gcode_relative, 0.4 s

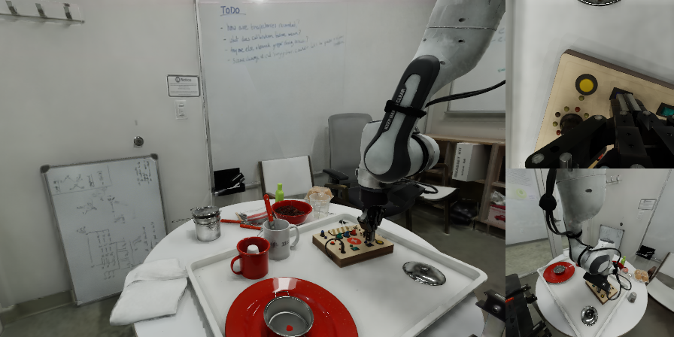R 534 -121 60, 0 -1 -100, -16 99 -1, 0. Camera 122 488 450, 85 -46 -25, -48 -88 -4

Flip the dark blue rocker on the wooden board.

G91 G1 X-0.3 Y-0.3 Z-0.2 A0.0 B-0.2 C0.0 S0.0
